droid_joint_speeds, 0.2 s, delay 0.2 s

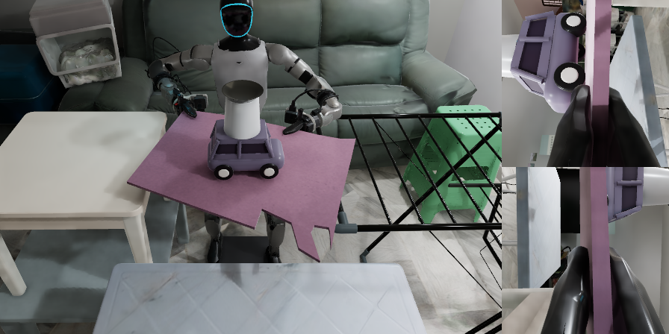R joints 26 -69 -4 -38 -31 -2 -7, 277 -145 953, 85 53 2, -1 -2 100, 9. L joints -31 51 -15 36 40 -63 9, 361 148 950, 62 -78 0, -1 -1 -100, 8. Camera 1391 22 1651, -78 1 -63, 1 100 1

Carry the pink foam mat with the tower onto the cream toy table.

[0.86, 0.45, -0.72, 0.00, -0.07, -0.41, -0.21, 1.00, -0.10, -0.25, -0.14, -0.27, -0.04, 0.19, -0.23, 1.00]
